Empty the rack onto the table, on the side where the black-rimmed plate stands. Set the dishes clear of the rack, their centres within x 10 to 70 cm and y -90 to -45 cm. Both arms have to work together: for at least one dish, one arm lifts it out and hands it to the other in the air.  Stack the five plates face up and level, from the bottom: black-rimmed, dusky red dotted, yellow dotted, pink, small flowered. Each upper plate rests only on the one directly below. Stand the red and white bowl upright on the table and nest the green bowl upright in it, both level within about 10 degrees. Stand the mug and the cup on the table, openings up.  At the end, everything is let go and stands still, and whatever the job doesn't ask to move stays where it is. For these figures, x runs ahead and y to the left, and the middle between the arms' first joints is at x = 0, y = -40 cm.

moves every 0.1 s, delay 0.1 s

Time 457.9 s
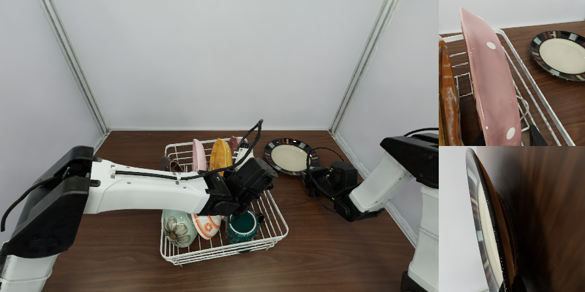C539 R577641388477540589509592462004 L517613360521546586597497478033

hold
L499501500500500501467
L499501500500500501467
L500501500500500501482
L501500499500501501485
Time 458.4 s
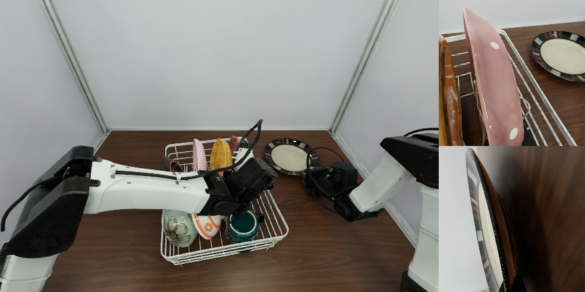C539 R577641388477540589509592462004 L517613360521546586598497478016

L500500499500501501485
L500500499500501501485
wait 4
L499488504502499494490
L498475507505498486490
L495462509507497480490
L493448510510496473490
L491443509510496471490
L490440509510495469490
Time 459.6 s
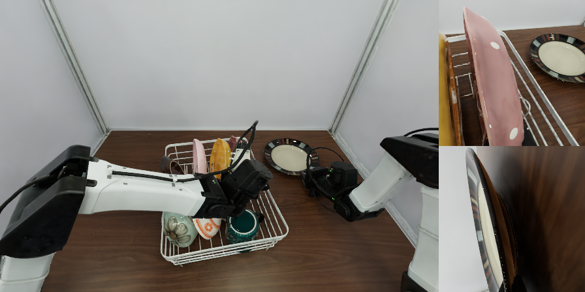C539 R577641388477540589509592462004 L516613360524543587597493477016

L490436508510495468490
L490433508511494467490
L489430507512494466490
L488426506513494465490
L491427506512494468490
